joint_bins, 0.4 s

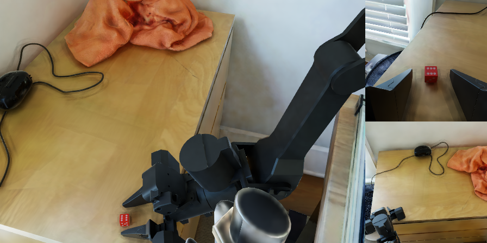R joints 31 123 44 52 2 1, 417 244 12, 78 43 -45, 48 -87 1, 46. Camera 236 430 503, 29 -62 -73, -91 -42 0

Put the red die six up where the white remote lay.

128 118 125 121 128 128 129
